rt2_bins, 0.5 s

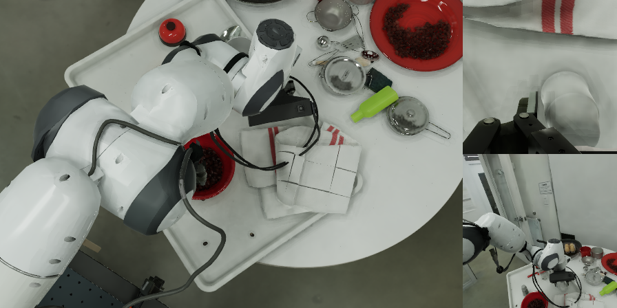R 684 -88 41, -1 2 -100, -67 74 2, 61. Camera 232 -273 1232, 25 15 -96, 52 -85 0

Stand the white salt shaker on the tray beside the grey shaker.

0 128 128 128 129 128 128 255
